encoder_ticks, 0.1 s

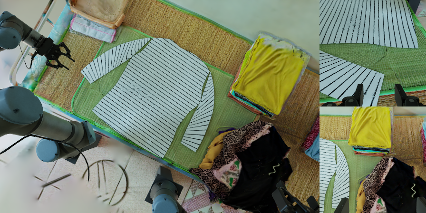R joints -112 -69 -82 -93 100 -20, 339 -531 568, 49 -1 -87, 0 -100 1, 88. L joints -38 -104 -104 -102 69 155, 403 444 144, -12 -71 -69, -99 12 4, 46. Camera 340 -108 1152, 7 4 -100, 45 -90 0
773,1259,1115,993,3187,1817,88,1612,859,863,888,2836,3815,46

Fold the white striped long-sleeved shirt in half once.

772,1258,1115,994,3188,1817,88,1576,786,888,897,2881,3911,46
